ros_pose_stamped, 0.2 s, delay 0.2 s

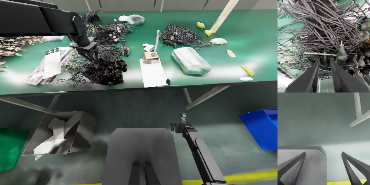R 317 -282 -317, 49 0 -87, 0 -100 0, 99. L 600 286 59, -1 -1 -100, -33 -94 1, 29. Base. Camera 217 26 351, 50 0 -86, 0 -100 0
right_pose: {position: {x: 0.3175, y: -0.2820, z: -0.3170}, orientation: {x: -0.967, y: 0.000, z: -0.254, w: 0.001}}
right_gripper: {position: 0.0992}
left_pose: {position: {x: 0.6002, y: 0.2856, z: 0.0591}, orientation: {x: 0.986, y: -0.166, z: -0.002, w: 0.005}}
left_gripper: {position: 0.0294}
base: {forward: 0.0000, left: 0.0000, turn_left: 0.000}

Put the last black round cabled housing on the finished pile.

right_pose: {position: {x: 0.3174, y: -0.2820, z: -0.3169}, orientation: {x: -0.967, y: 0.000, z: -0.254, w: 0.001}}
left_pose: {position: {x: 0.5993, y: 0.2864, z: 0.0547}, orientation: {x: 0.986, y: -0.168, z: -0.005, w: 0.002}}
left_gripper: {position: 0.0407}
